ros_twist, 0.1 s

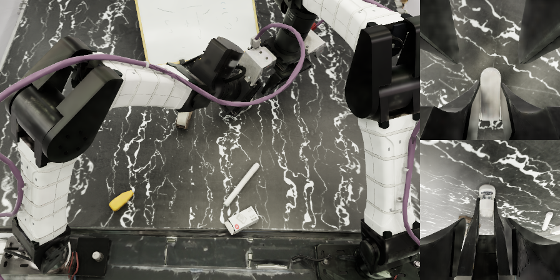R 390 -106 74, -11 18 -98, -80 -59 -2, 50. L 364 -68 29, 45 -62 -65, -82 -58 -1, 22. Camera -108 7 707, 47 0 -88, 2 -100 1

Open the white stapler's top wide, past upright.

right_twist: {linear: {x: 0.000, y: 0.000, z: 0.000}, angular: {x: -0.03, y: -0.01, z: 0.00}}
right_gripper: {position: 0.051}
left_twist: {linear: {x: 0.003, y: -0.002, z: -0.001}, angular: {x: 0.00, y: 0.00, z: 0.00}}
left_gripper: {position: 0.017}
